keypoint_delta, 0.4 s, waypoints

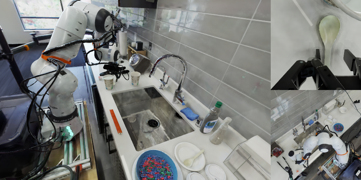R -163 632 1077, -3 100 0, -97 -3 23, 48. Camera 657, 3 56 83, 100 -5 0

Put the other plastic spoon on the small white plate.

R502512505501499501510502499
